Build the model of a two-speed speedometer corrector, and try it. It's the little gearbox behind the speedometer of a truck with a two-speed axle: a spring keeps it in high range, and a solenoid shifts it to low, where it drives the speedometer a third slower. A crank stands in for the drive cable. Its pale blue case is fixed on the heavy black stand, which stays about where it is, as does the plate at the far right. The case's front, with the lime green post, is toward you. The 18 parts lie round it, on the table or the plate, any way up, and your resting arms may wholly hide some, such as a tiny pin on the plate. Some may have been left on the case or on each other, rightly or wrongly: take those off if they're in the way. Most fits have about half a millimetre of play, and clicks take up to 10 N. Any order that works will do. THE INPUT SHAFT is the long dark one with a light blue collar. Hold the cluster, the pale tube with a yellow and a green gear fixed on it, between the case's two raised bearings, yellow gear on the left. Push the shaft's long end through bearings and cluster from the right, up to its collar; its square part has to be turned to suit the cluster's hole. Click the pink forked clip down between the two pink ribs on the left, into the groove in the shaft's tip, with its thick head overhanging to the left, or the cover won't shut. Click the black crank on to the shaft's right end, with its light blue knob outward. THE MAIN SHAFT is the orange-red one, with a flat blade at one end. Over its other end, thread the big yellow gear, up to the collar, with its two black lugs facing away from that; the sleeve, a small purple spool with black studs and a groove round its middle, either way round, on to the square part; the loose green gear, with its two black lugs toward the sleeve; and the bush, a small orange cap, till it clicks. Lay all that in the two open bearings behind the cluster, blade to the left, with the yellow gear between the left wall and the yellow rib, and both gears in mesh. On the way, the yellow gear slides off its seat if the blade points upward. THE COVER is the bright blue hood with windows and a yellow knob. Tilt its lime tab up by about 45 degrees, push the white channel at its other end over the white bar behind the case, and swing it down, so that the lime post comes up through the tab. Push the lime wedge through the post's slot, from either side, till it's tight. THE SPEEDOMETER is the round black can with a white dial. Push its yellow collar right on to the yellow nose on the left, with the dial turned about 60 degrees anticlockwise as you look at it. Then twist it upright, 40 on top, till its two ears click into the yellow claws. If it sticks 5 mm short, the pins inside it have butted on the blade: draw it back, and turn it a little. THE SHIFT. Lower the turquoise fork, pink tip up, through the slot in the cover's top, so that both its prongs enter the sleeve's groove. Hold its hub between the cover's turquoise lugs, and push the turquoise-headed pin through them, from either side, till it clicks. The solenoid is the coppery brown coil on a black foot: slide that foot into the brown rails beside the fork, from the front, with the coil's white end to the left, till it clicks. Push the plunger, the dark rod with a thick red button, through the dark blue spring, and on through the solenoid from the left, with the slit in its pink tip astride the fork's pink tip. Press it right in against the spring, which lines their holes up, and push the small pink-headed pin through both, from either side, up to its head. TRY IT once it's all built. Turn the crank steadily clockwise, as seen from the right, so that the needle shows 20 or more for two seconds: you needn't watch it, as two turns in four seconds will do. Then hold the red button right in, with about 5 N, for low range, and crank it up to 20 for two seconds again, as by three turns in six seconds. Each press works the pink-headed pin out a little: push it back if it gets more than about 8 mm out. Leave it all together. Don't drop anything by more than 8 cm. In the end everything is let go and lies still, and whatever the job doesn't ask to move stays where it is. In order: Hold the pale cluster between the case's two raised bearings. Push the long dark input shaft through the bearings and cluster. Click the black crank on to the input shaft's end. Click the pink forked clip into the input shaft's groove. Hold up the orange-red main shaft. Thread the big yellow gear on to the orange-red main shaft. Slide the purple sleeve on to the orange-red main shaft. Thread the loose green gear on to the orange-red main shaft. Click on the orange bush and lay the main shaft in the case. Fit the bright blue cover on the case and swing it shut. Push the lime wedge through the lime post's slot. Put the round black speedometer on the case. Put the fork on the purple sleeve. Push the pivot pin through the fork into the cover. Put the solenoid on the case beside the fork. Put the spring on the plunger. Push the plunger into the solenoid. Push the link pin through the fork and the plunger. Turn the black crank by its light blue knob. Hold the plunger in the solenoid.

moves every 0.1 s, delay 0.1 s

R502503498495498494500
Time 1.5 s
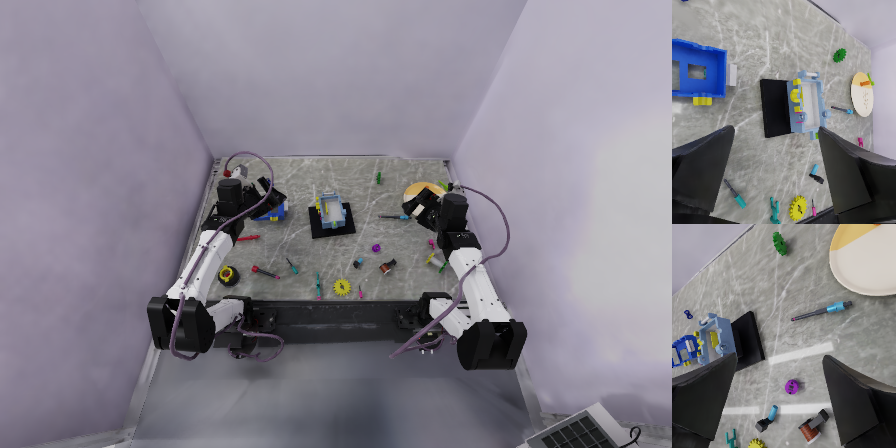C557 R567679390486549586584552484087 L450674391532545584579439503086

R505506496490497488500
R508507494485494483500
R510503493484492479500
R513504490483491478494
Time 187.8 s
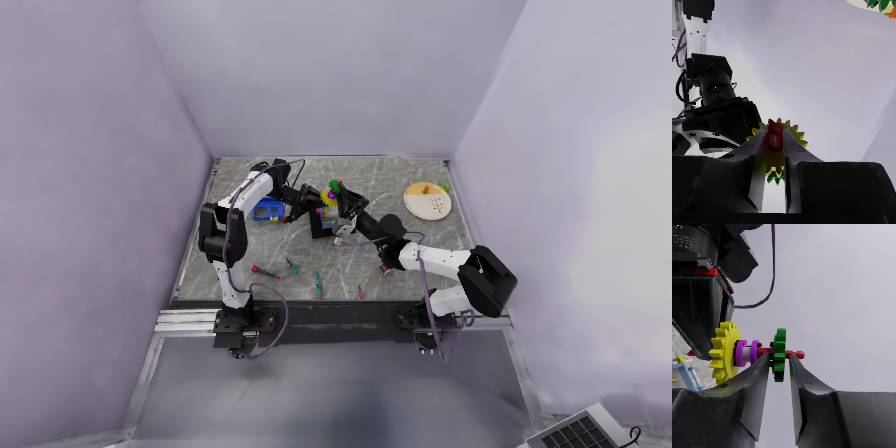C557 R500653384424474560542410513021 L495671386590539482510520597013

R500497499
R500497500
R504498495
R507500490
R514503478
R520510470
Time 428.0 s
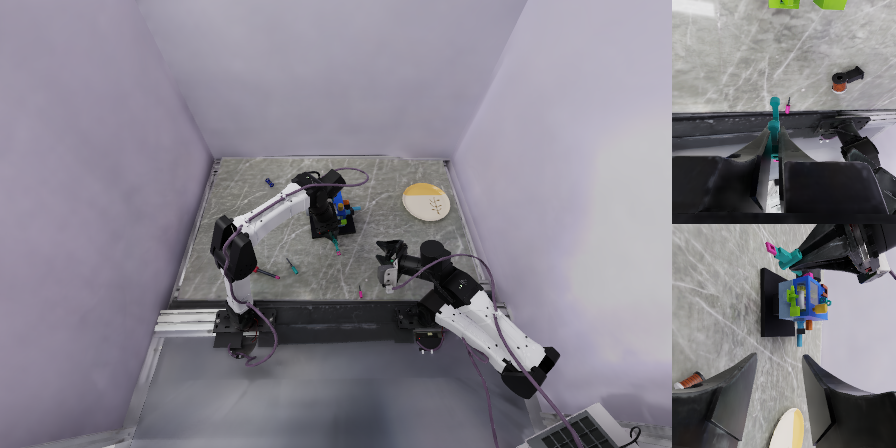C557 R530684347416535541489415551046 L502688364527596508593472526007

R479495500526492495500 L501495503
R478494501526492496500
R476494502526492497500
R474495503526491498500
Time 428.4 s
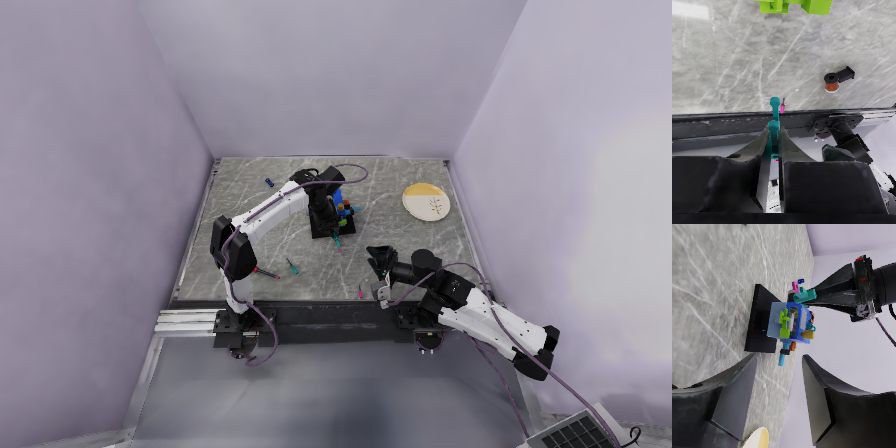C557 R523686344412532536478407529046 L502687365528596508592471526007

R474494505527490499500
R474491507527490501500
R475487507526490502500
R478484505522490504500
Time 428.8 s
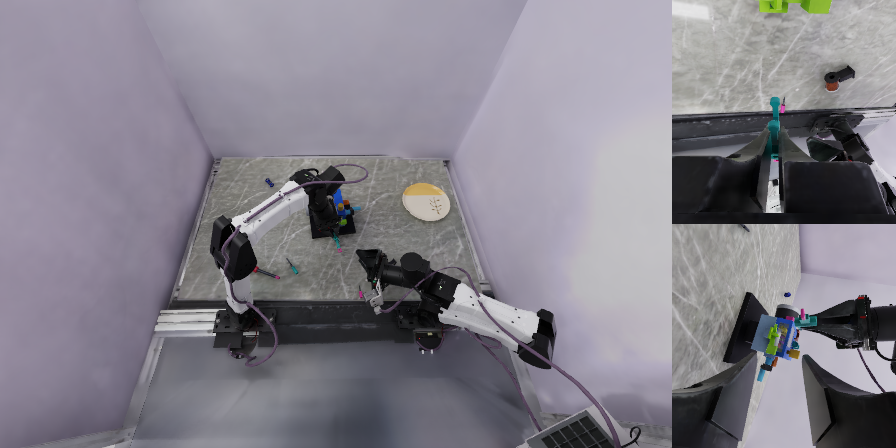C557 R516690345410530532471405507046 L502687365528596508592471525007

R482482505517493505500
R485483505512496506500
R488485507508498505500
R490489508505499504500
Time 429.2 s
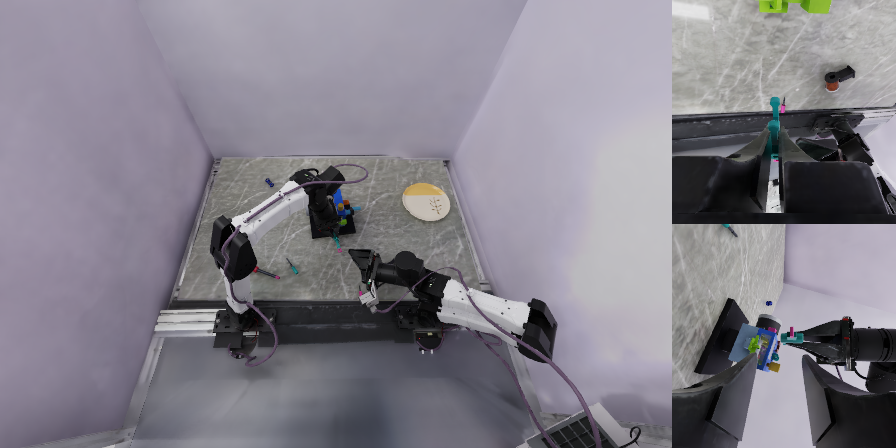C557 R511689346408525529472404494047 L502687365528596508592471525007

R491491508504500504500
R491490508503500504500
R492488507504500504500
R494488506503501504500
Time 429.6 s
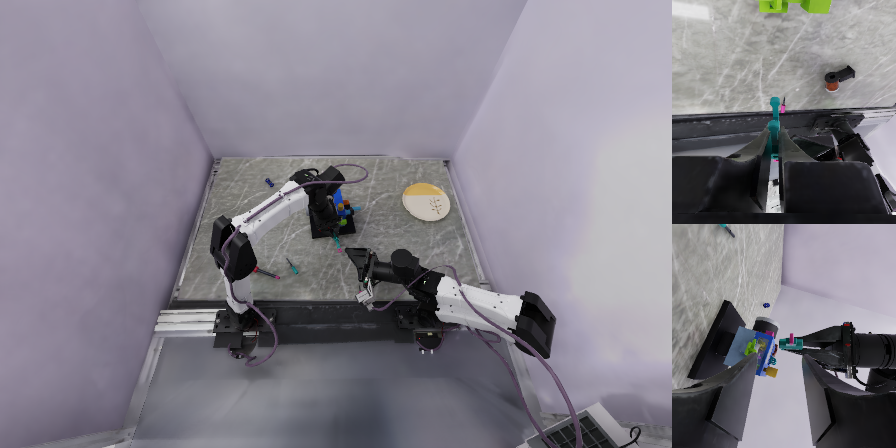C557 R509690348408526528471405493047 L502687365528596508592471525007

R496486505503501505500
R497485504503501505500
R498486503503501504500
R499488503502501504500
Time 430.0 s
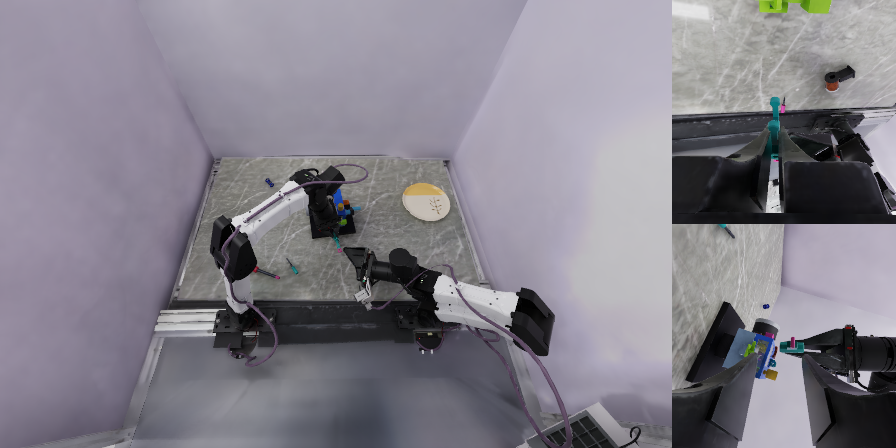C557 R508690348407525527472404493047 L502687365528596508592471525007

R499489503502502503500
R499490503502502503500
R499492503501501502500
R499493503
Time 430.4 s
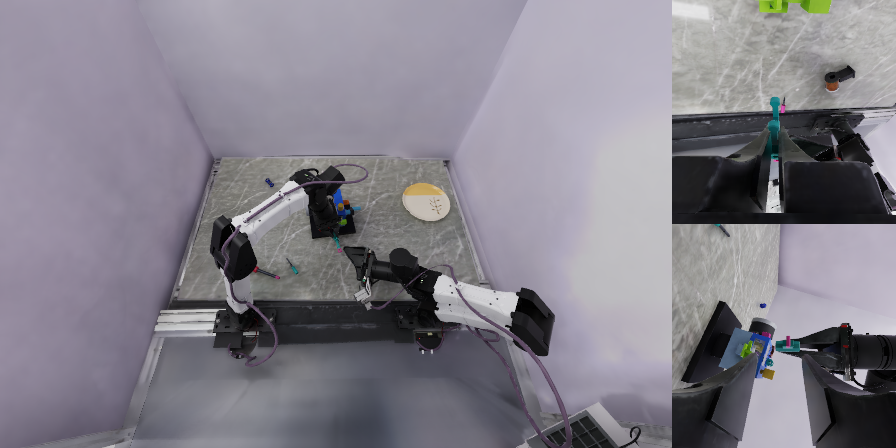C557 R508688349407523528474404491047 L502687365528596508592471525007

R499495502
R500496502
R500498501
hold
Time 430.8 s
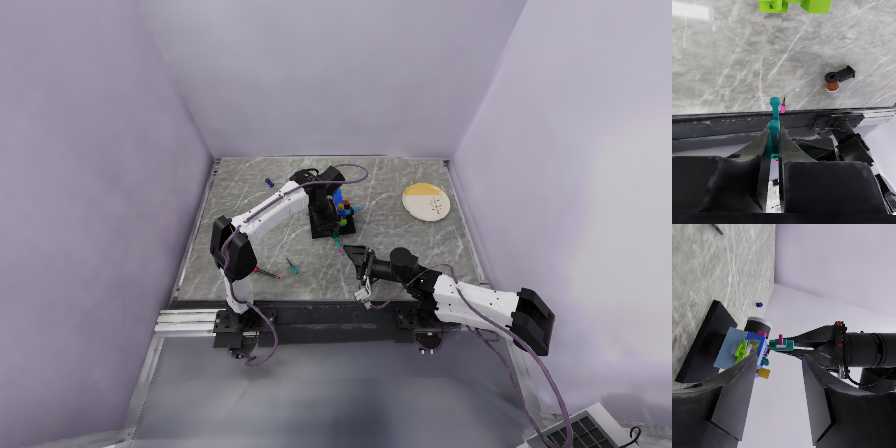C557 R508687349407522528475404491047 L502687365528596508592471525007

hold
hold
R501502500
R501502500
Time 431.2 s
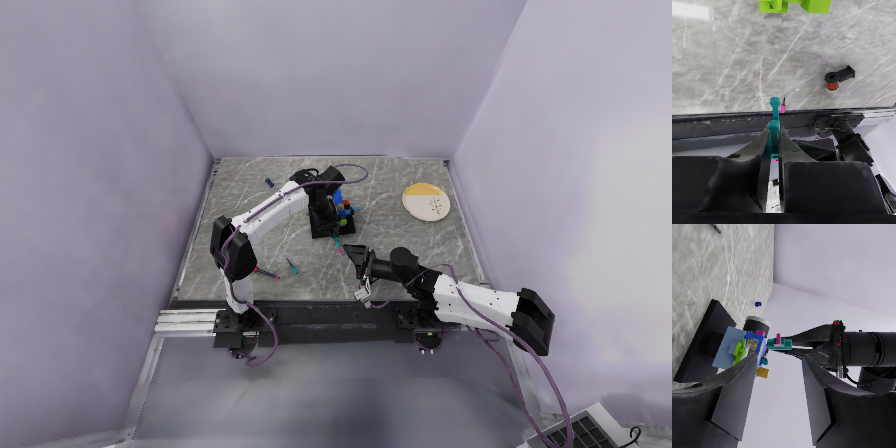C557 R508686349407522529475404491047 L502687365528596508592471525007

R496503505
R493503509498500499500
R492502510
R490500508
R490497504
R489493503501497503500
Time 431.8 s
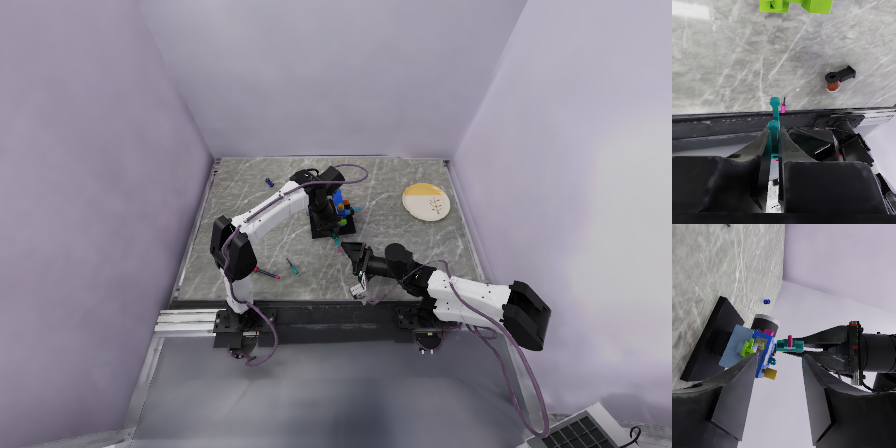C557 R506689353408526530471405494047 L502687365528596508592471525007

R489493503501497503500
R491494502501497503500
R492495502501498503500
R491495502501498503500
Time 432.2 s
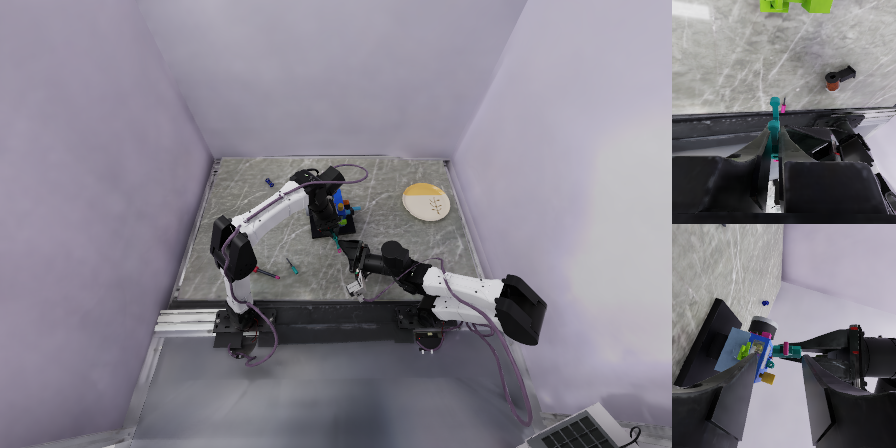C557 R504689354408526530471404494047 L502687365528596508592471525007

R493495501501498503500
R494494500501498503500
R497494498501498503500
R497495498501498502500
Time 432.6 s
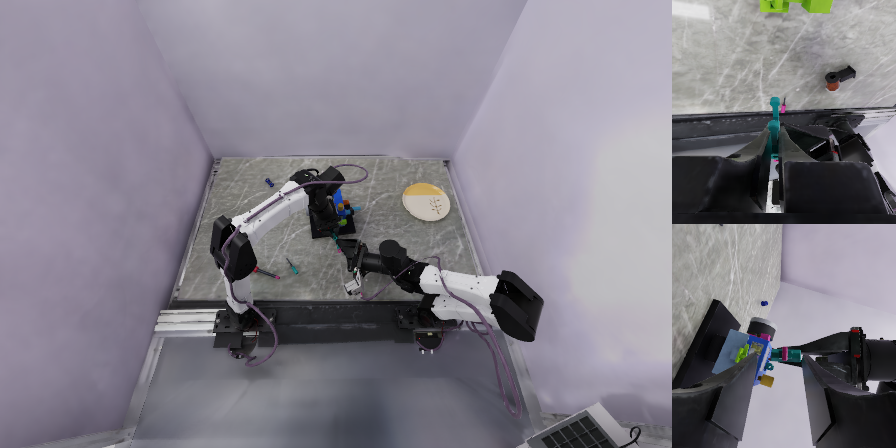C557 R502689355408525530472404494047 L502687365528596508592471525007

R497496497501498502500
R497496497501498502500
R498497497
R498499497
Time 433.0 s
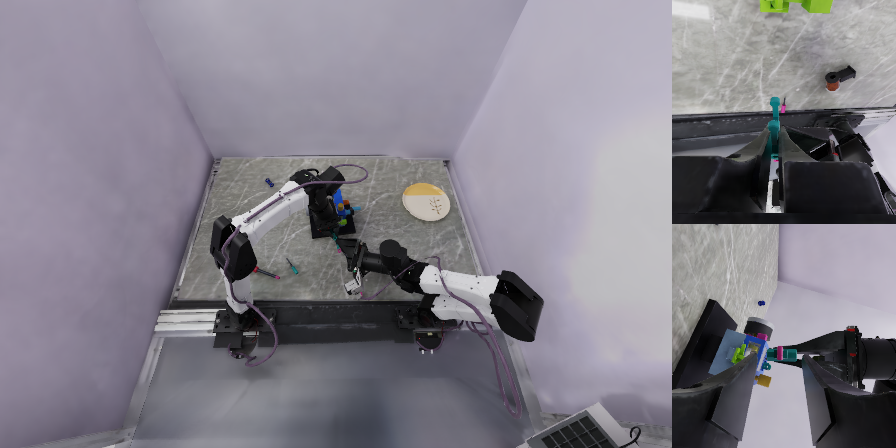C557 R502688355407523530473404493047 L502687365528596508592471525007

R499501498
R499502498
R500503499
R501503499
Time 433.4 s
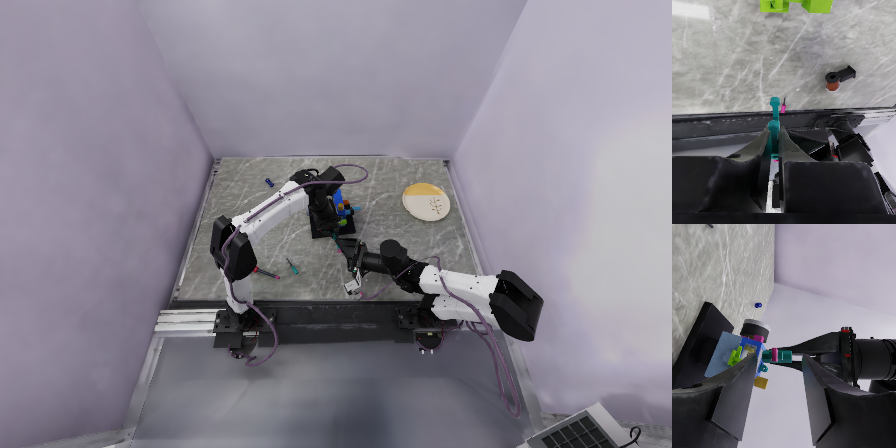C557 R502687355407522529474404492047 L502687365528596508592471525007

R501503500
R501503499
R501503499
R501503500
R501503500
R501502500
R501502499
R501502500
R501503500
R501502500
R501502499
R501502499
R501502500
R501502500
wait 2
R500501500499500500460
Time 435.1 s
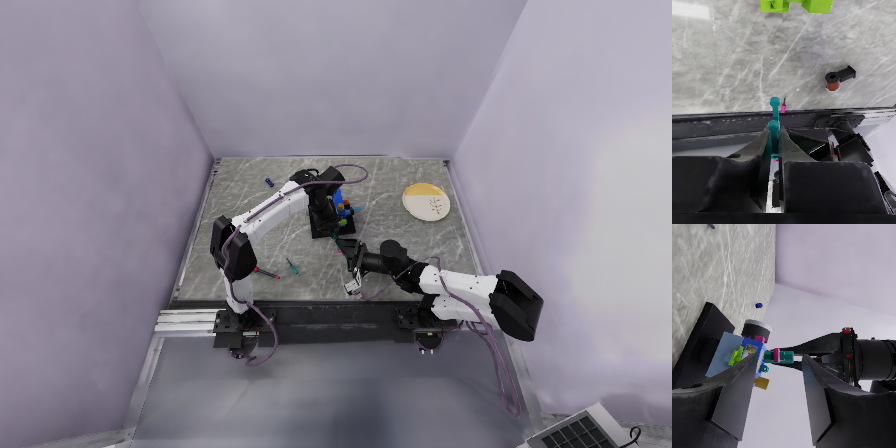C557 R502688355407523529474404492047 L502687365528596508592471525007

R500500500500500500460
R500500500500500500465
R500499500500500500489
R500499500500500500490
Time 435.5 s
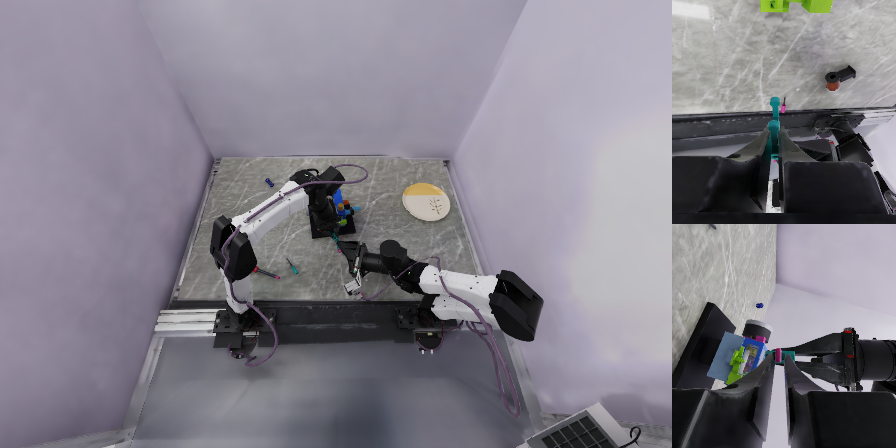C557 R502688355407523529474404492011 L502687365528596508592471525007

R500499500500500500490
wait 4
L500500500500500500514
L500500500500500500514
L500500500500500500513
hold
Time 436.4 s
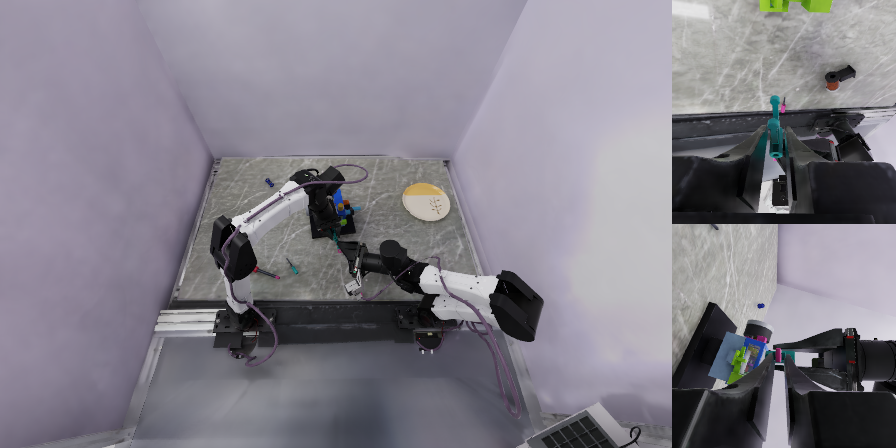C557 R502689355407524529473404493011 L502687365528596508592471525020

R499497501
R499497501
R499497501
R499497500 L498493502
R499497500 L495486505
R499497500 L493480507
R499497501 L492474508
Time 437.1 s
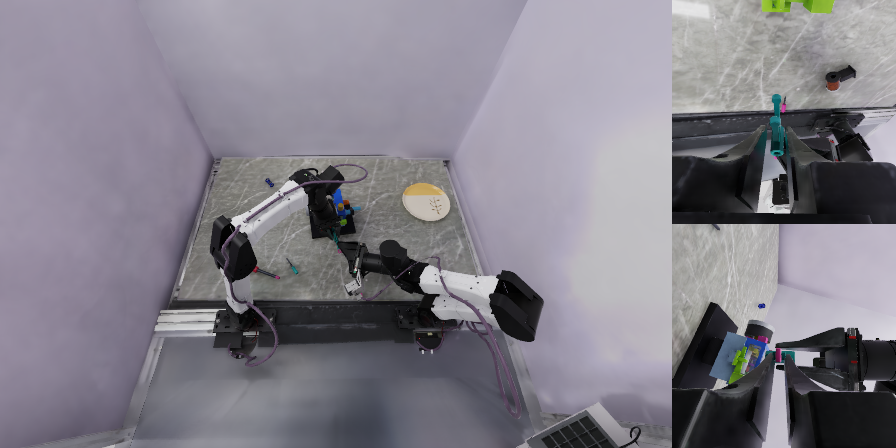C557 R502689355407524529473404493012 L501684367529595509592470526020

R501491506493500498490 L489472508500501501500
R503484511486500495490 L486473507499501504500
R504478516479500493490 L476482502499497510500
R507478517474500491490 L468491496499492516500
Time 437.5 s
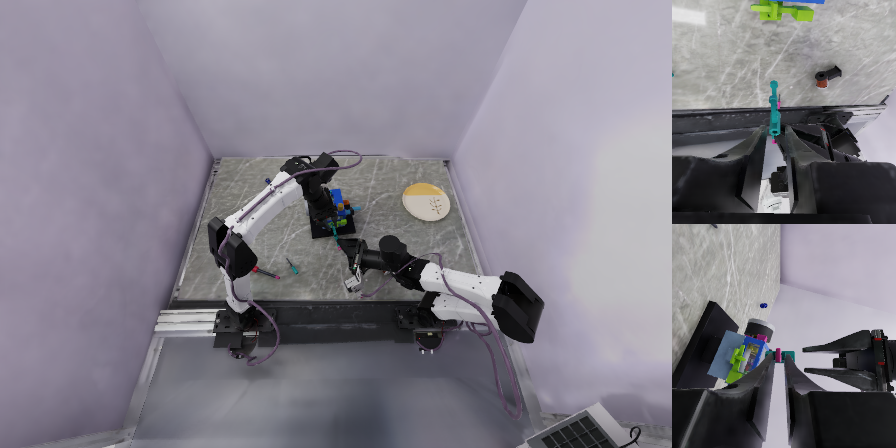C557 R502682359408526529473404499012 L499675370530595512591468527020

R509492514470499489490 L459508486500489520500
R510503513468500487490 L455515481502486521500
R508515505472499488490 L462513484504488516500
R508517502472498490490 L467513482507488513518
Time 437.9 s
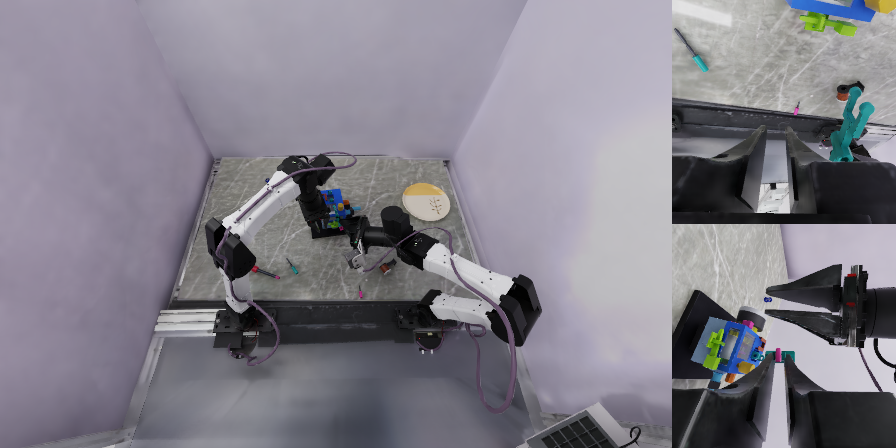C557 R503672367410536525468407519012 L487680365510599512592486537020

R508514501474498492490 L472516485509489511518
R508506506474499493490 L472524484509489512513
R507500508475500494490 L474528487511489511500
R507500506475500495490 L477530491513489510500
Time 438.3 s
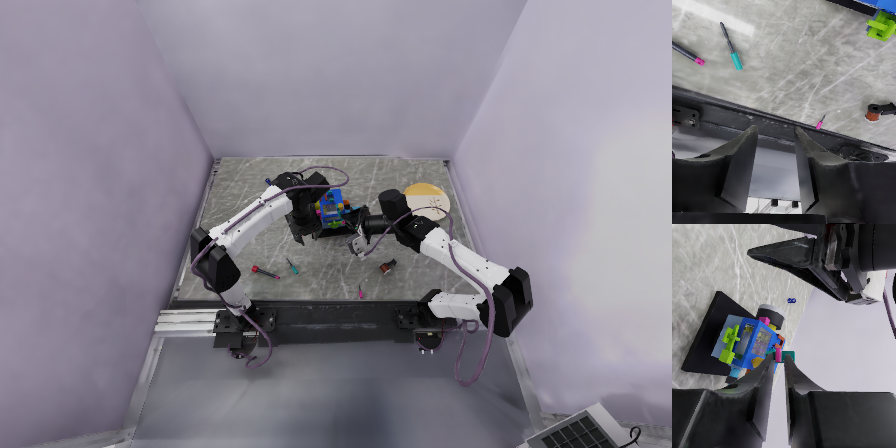C557 R505671371413545519464414536012 L478687358497599517590495543037

R508502505474500495490 L478531492513489509500
R509504505474500496490 L481532494514489508500
R509504505473500497490 L482533497515490508500
R508503504473500497490 L483534497515490508500
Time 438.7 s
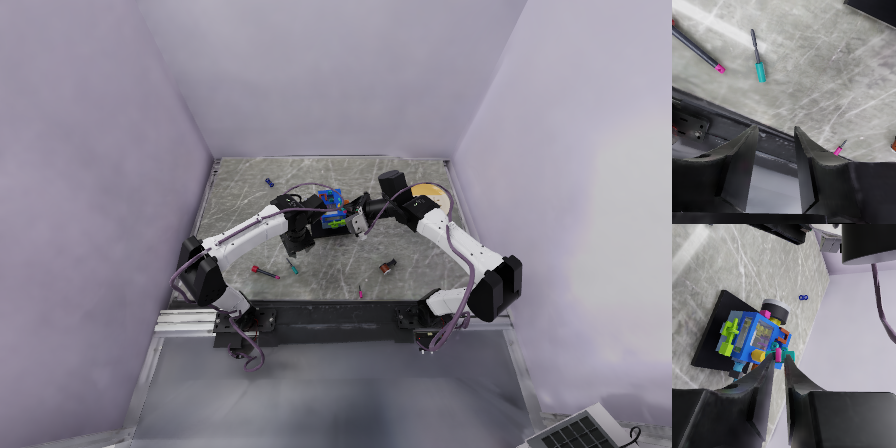C557 R507668377415550514463422551012 L471698352485596524587501550037

R508502504472501498490 L484535499516490507500
R508501505471501498490 L485536501518490507500
R507503501473501499490 L489529504516492505500
R508502502471502500490 L493526507514493504500
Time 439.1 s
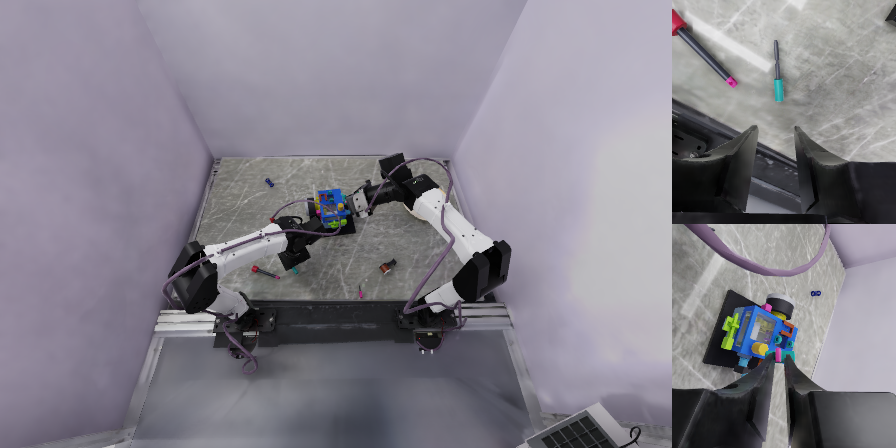C557 R508665384416553508464433565012 L465711348475592532583503555037

R508502501468503500490 L497524511512494502500
R508499504466504502490 L498517510510496502500
R508500506464504502490 L499510508507498502500
R507505496470502502490 L500503507505499502500
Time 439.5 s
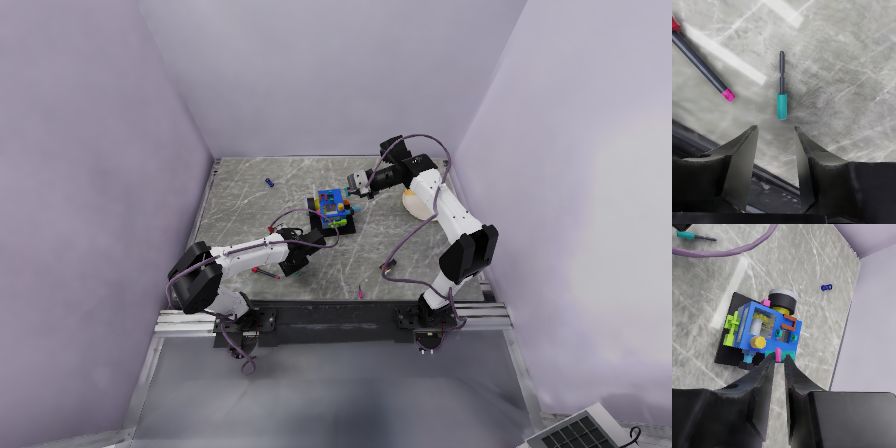C557 R510662391416554502469448580012 L465717349474589537581499559037

R505505493470502503490 L499502505504499503500
R505505490470503503490 L497502503503499504500
R503500492474503504490 L496502502502499504500
R504501495474503504490 L496502501501500504500
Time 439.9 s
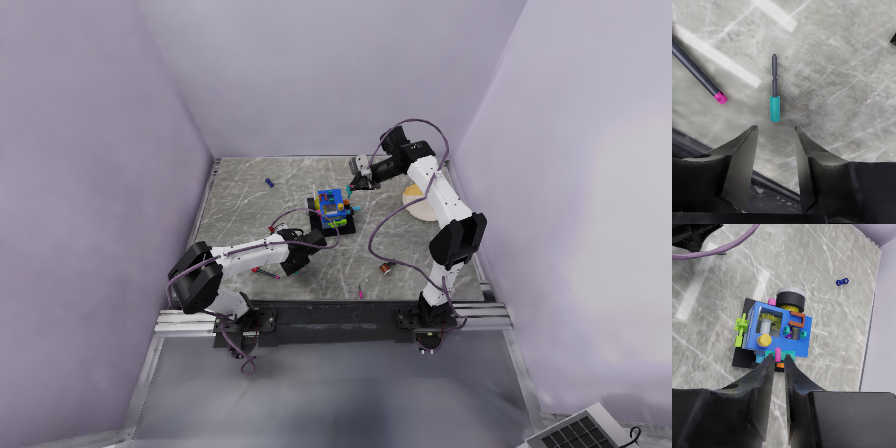C557 R511662395415553496473463589012 L465717351474588540580497559037

R504504492474503504490 L496502501500500503500
R502502493474503505490 L497501500
R502503491477503505490
R502503492476503505490
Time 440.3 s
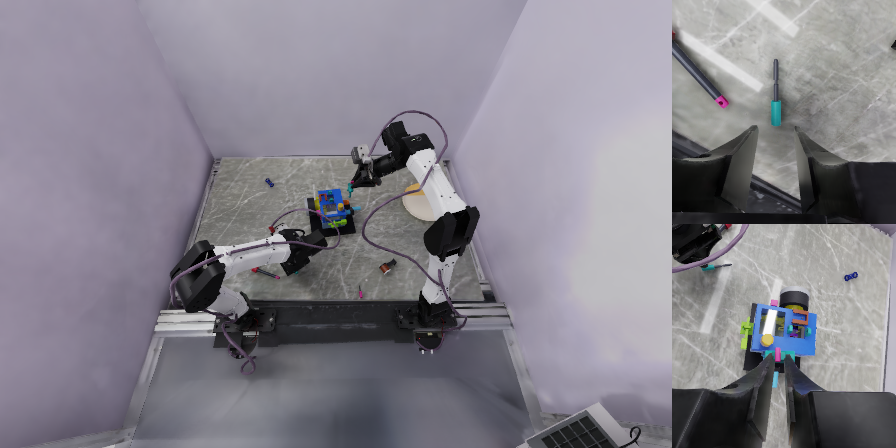C557 R512662397414551492478477595012 L465717351472587541580498559037

R502502493475504506490
R501501495476504506490
R501503492479503506490
R500501489484501505490
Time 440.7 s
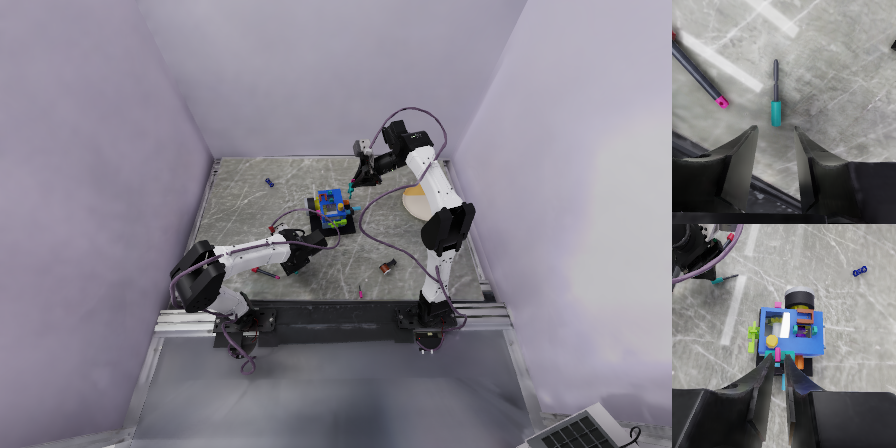C557 R513663398412547490484490598012 L465717351472587541580498559037

R499499488488500504490
R499499488490499503490
R499500489490499503490
R499500489491499503490
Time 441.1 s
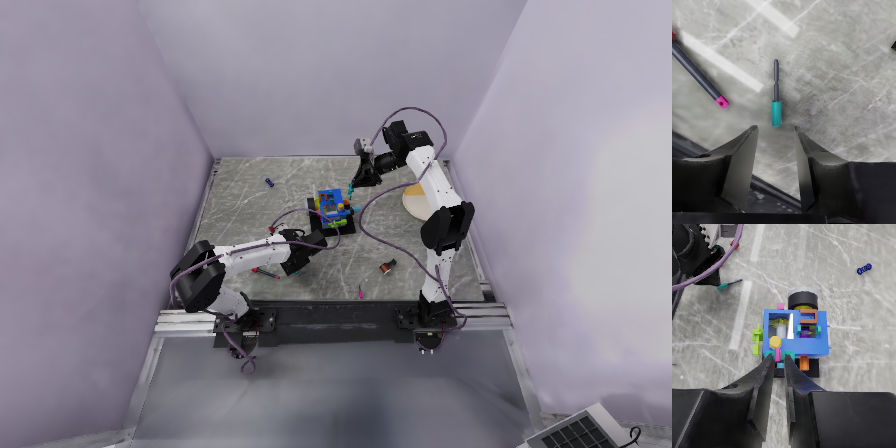C557 R512662398412546489484493599012 L464717351472587541580498559037

R499500491492499503490
R500501494494499502490
R501502497496499501490
R501503499
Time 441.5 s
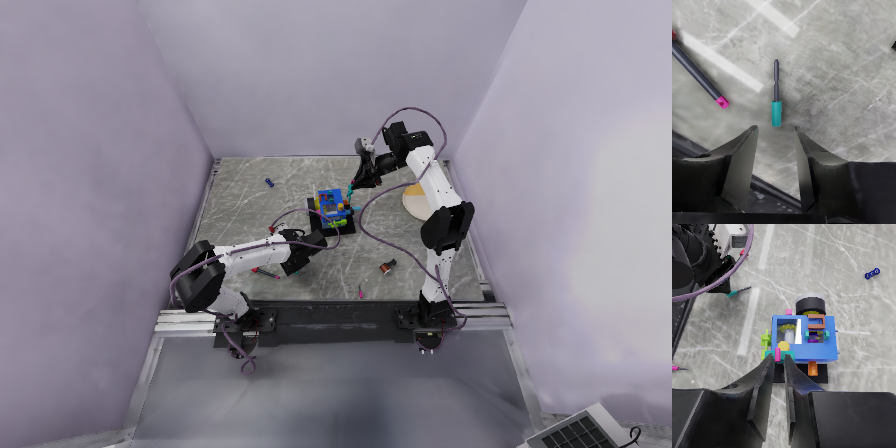C557 R512662395411543485484500599012 L464717351472587541580498559037

hold
R500498501
R500497501503500500490
R500497501503500500490
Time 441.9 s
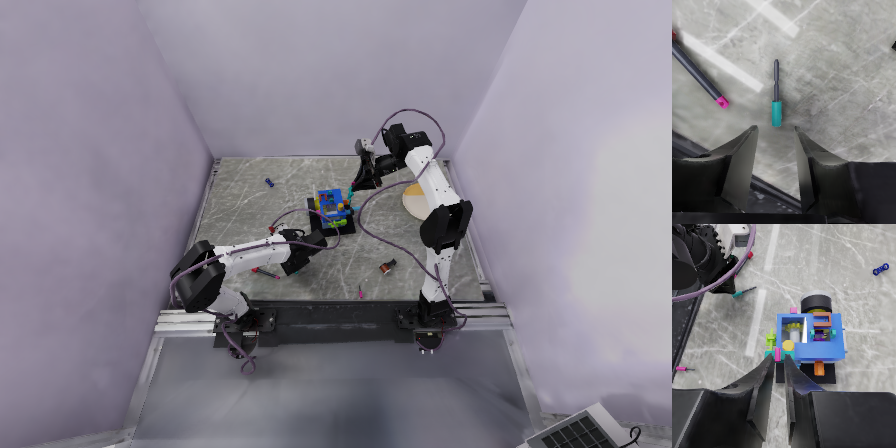C557 R512663395411543484484502599012 L464717351472587540580498559037

R500497501503500500490
R500497501
R500497500
R500497500
R500497500
R500497500
R500498500
R500498500
R500498499
R500498499
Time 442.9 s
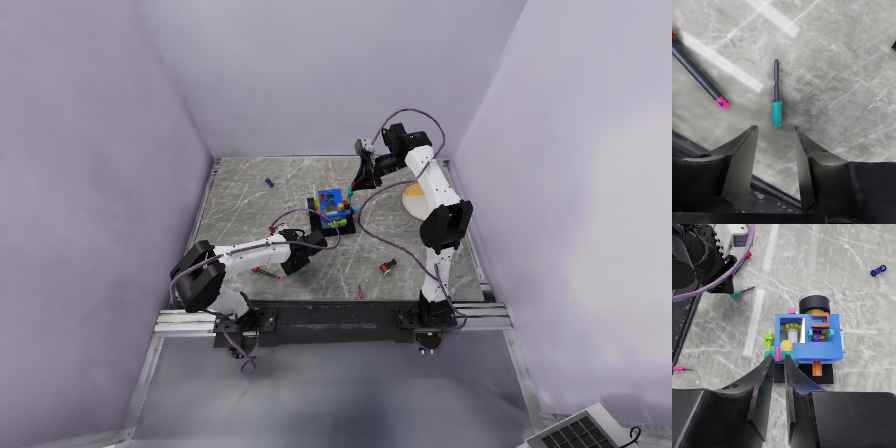C557 R512663396411543485484501599012 L464717351472587540580498559037

R500498499
hold
hold
hold
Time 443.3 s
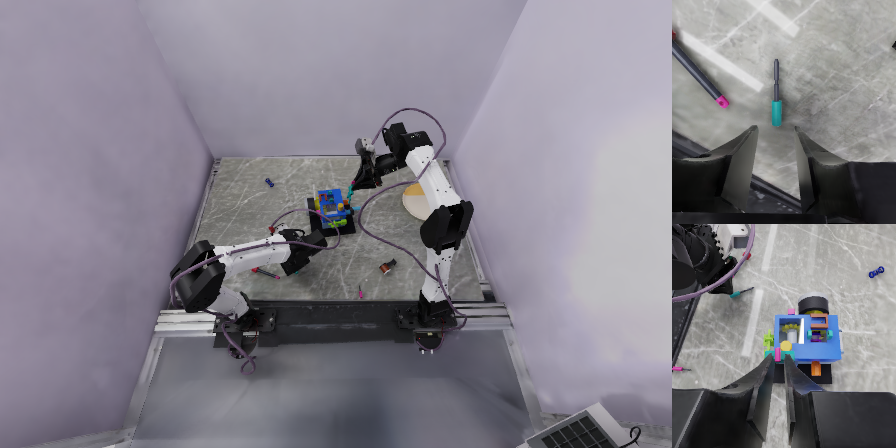C557 R512662395411543485484500599012 L465717351472587540580498559037

hold
L499509500
L499515500
L498520501
L502518503
L504516505
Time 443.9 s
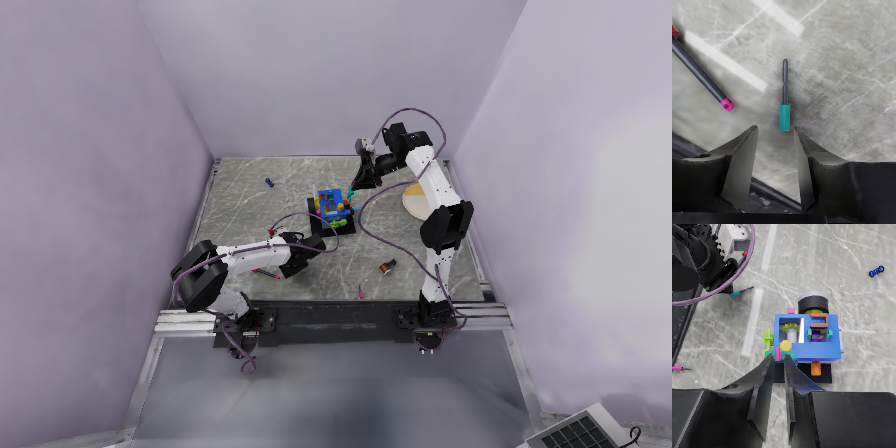C557 R512662395411543485484500599012 L462722349470587539581501559037

L505513506
L504512506
L504510505
L503510505
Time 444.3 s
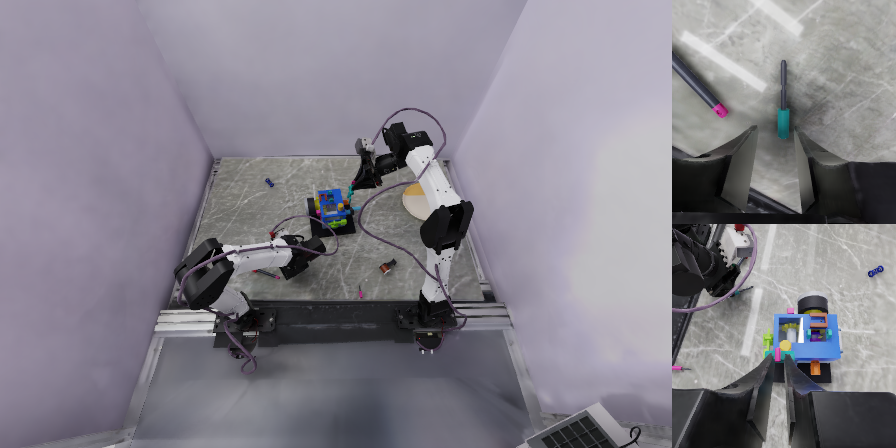C557 R512662396411543486484500599012 L463725350471587539581500559037

L503510504
L503508504
L502506504
L503503504
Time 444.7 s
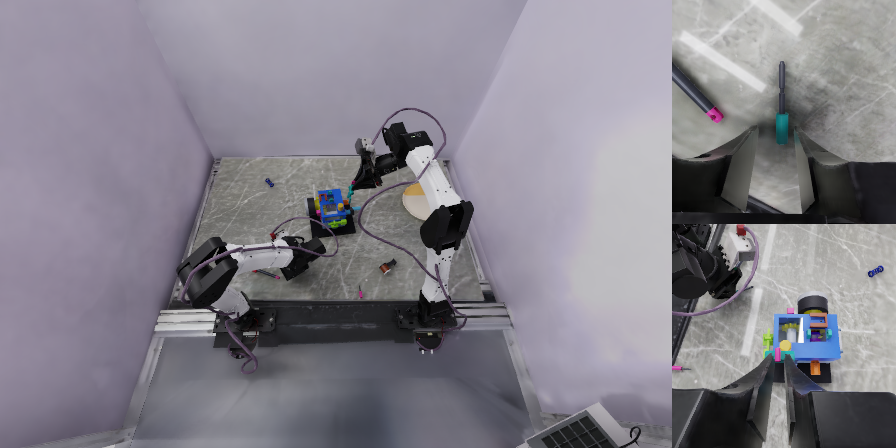C557 R512662396411543486484500599012 L463727350472587540581500559037

L502502503
L501502502
L501502502
L501502502
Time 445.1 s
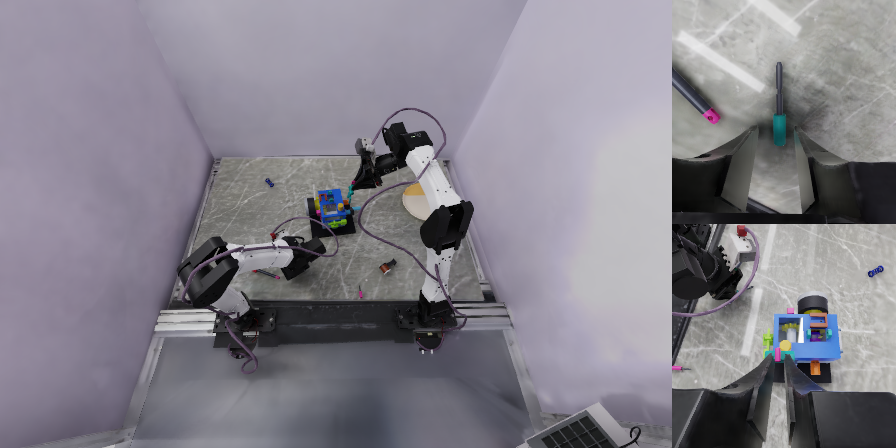C557 R512662396411543486484500599012 L463728351472587540581499559037

hold
hold
hold
hold
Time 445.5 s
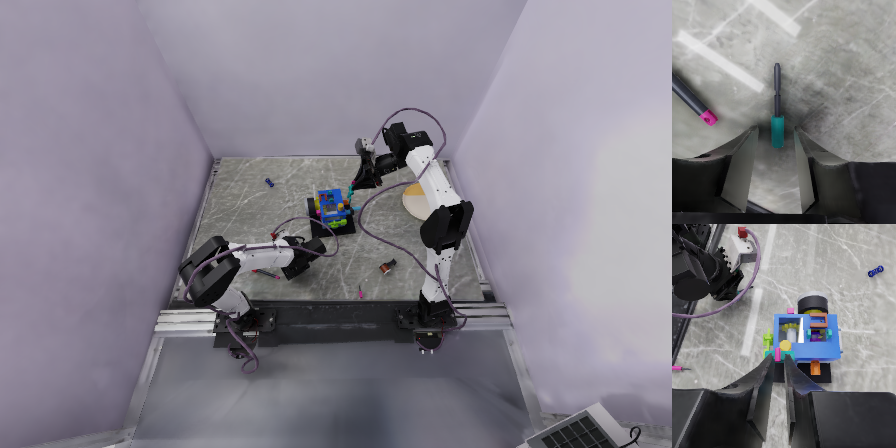C557 R512662396411543486484500599012 L464728351472587540581499559037

L500500500501500500462
L500500500501500500462
L500500500500500500475
L499499500500500500490
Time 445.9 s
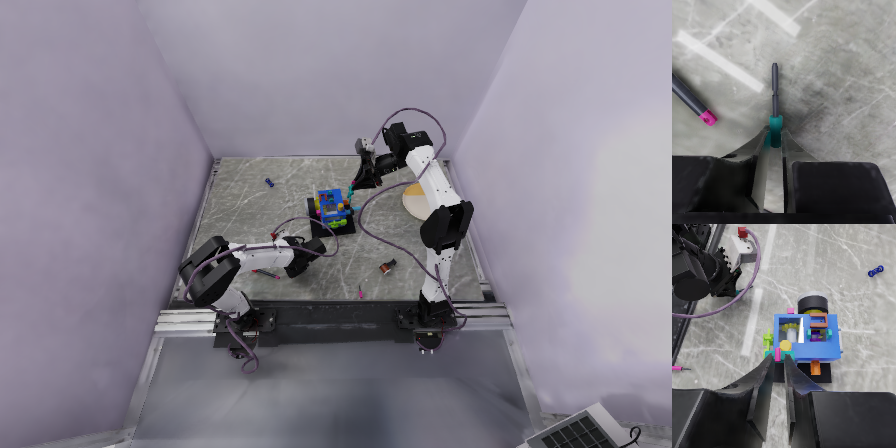C557 R512662396411543486484500599012 L464728351472587540581499559011

L500499500500500500490
L500499500500500500490
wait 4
R493501505507500502490 L500486500
R486501510514499504490 L500473500
R479501517515499505490 L503459502501501498490
R472497523515499504490 L508446506501501495490
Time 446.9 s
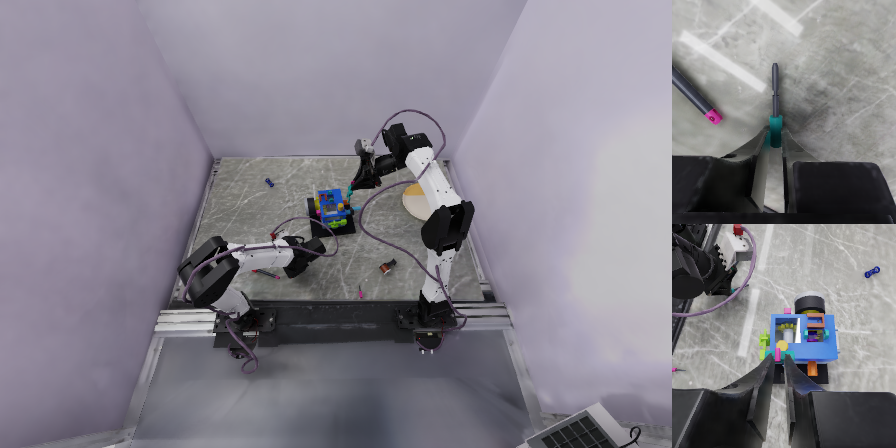C557 R511664397410542488484495599012 L463725351471587540581500559011

R469495527513500504490 L510443507501502494490
R471500528506501502490 L509445505499503494490
R473508530500501500490 L508448503498505495490
R474517531495501498490 L510449503498506494490
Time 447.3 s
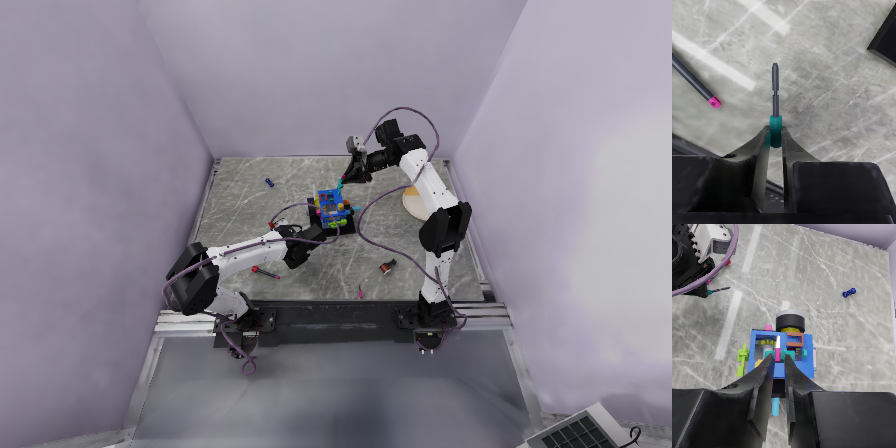C557 R502659402408539491483483597012 L467710354478588542581493558011

R482521522494501497490 L507461501498505495490
R487524512490501496490 L511461502499505494490
R491523506488501495490 L514461504499505493490
R490521508488501495490 L520453508500506491490
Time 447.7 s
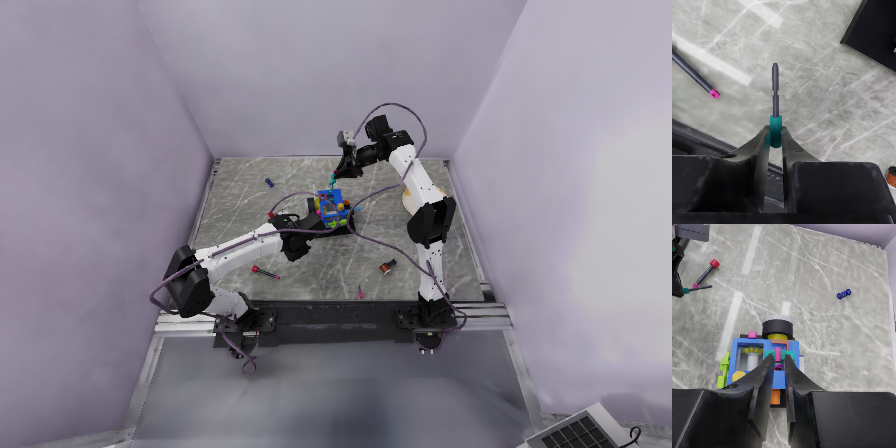C557 R497662408409540490484488598012 L470700355484589542583490554011

R492521506489501495490 L517462507501505493490
R495527502489500495490 L520468508500507493490
R498528498490500495490 L523473509499508493490
R498525499492500496490 L531467514500509491490
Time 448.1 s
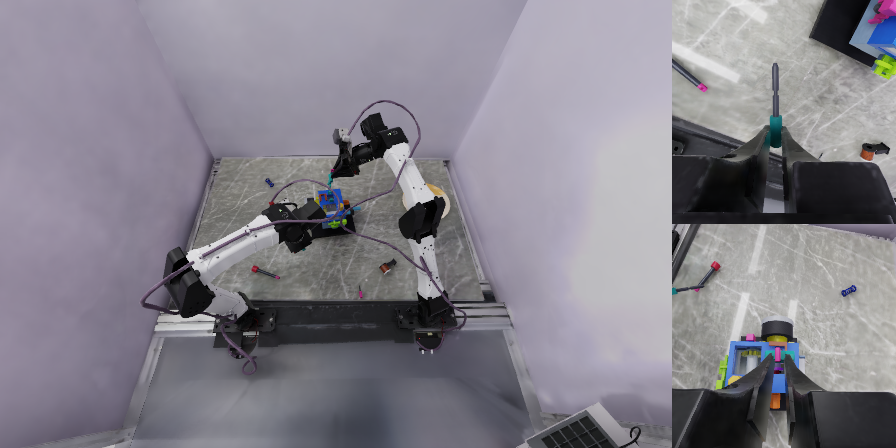C557 R495665410410542487484495599012 L475690358492590544585483550011

R497521501495500497490 L526472513501507492490
R497523501495500498490 L529478516503508491490
R497525502495500498490 L532484519503510490490
R497525502496500498490 L540483526505511487490
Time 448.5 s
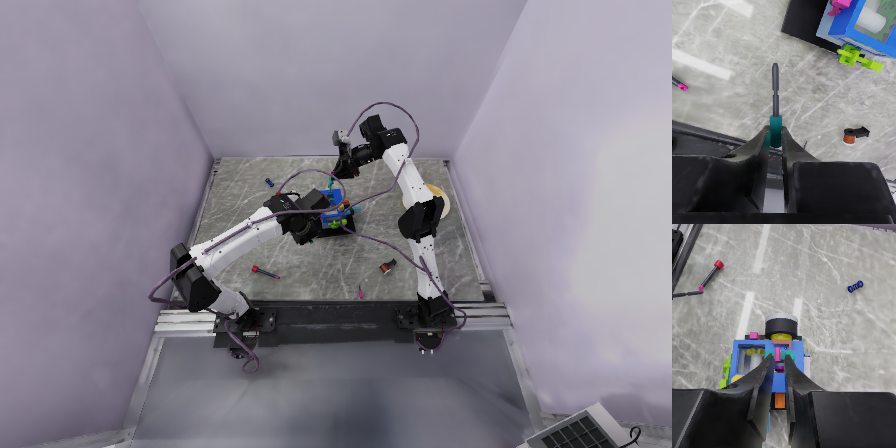C557 R495670409411543485484501599012 L482685363502590544587477544011

R497511502 L546487535508512484490
R497505503 L548493539511513483490
R497501502 L547498541512514483490
R498499501 L543506542512514484490
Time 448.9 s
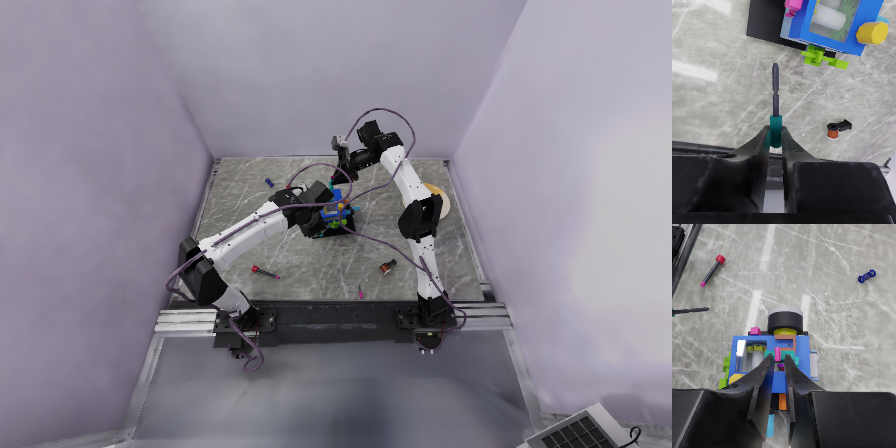C557 R495673409411543485484502599012 L491684371515586549587466535011

R498499501 L536514539511513487490
R498500501 L530513533510511488490
R498500500 L526510529510510489490
L523505526510509490490
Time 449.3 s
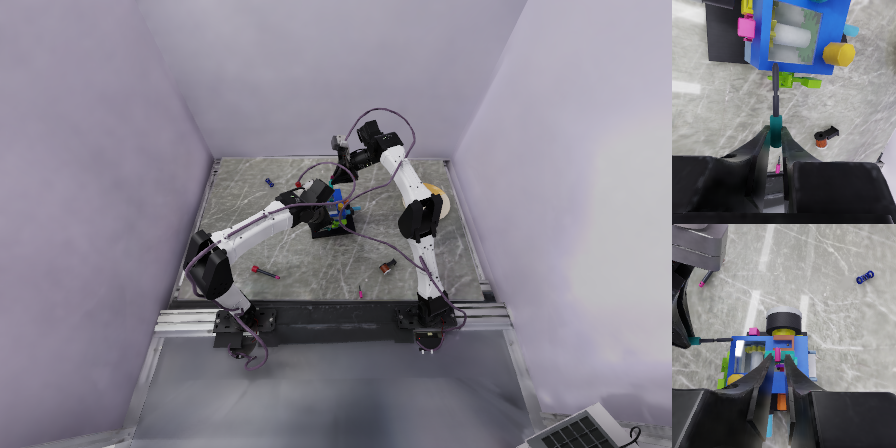C557 R495673410411543485484501599012 L496692379525582551587458525011

L520503524509508491490
R500496499 L517500519508506492490
R501494499 L515498517506505493490
R501495499 L513497516505504494490
